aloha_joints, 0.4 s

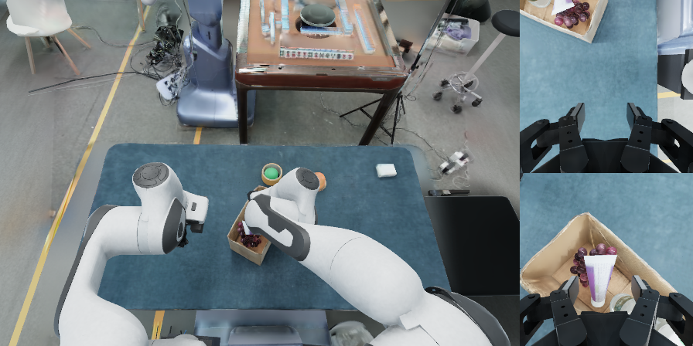R joints 23 -2 7 -139 35 144 -153, 428 48 200, 0 38 -92, 94 32 13, 61. L joints 6 -40 -5 -153 -5 113 50, 330 249 307, -2 -2 -100, -100 1 2, 49. Camera 71 35 1136, 50 1 -87, 7 -100 3
[0.112, -0.690, -0.094, -2.674, -0.083, 1.966, 0.873, 0.58, 0.393, -0.027, 0.128, -2.431, 0.610, 2.516, -2.665, 0.71]

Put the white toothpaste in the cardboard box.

[0.112, -0.690, -0.094, -2.674, -0.083, 1.966, 0.873, 0.58, 0.322, -0.095, 0.066, -2.237, 0.468, 2.235, -2.573, 1.00]
